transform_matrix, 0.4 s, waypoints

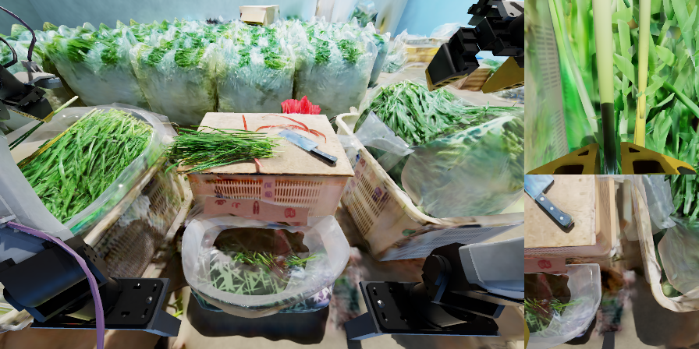R 270 -346 695, 47 1 -88, -1 -100 -2, 93. L 388 618 563, 28 10 -95, -14 -98 -14, 7. Camera -78 6 801, 72 0 -69, 1 -100 1
right matrix: 0.881 -0.007 0.474 0.270 -0.014 -1.000 0.010 -0.346 0.474 -0.015 -0.881 0.695; gripper: 0.093
left matrix: 0.948 -0.141 0.285 0.388 -0.175 -0.979 0.100 0.618 0.265 -0.145 -0.953 0.563; gripper: 0.007

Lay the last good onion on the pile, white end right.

right matrix: 0.881 -0.007 0.474 0.270 -0.014 -1.000 0.010 -0.346 0.474 -0.016 -0.881 0.695
left matrix: 0.821 -0.520 0.235 0.402 -0.540 -0.841 0.025 0.465 0.185 -0.148 -0.972 0.578; gripper: 0.005
